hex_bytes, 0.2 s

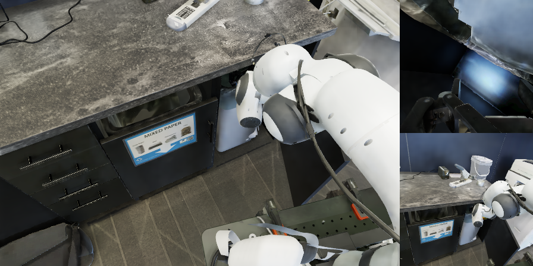R 186 850 853, 6 18 98, -85 53 -5, 74. Camera 685, 0 85 52, 100 0 0

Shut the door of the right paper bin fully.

80B7ED7DD7F5822804359
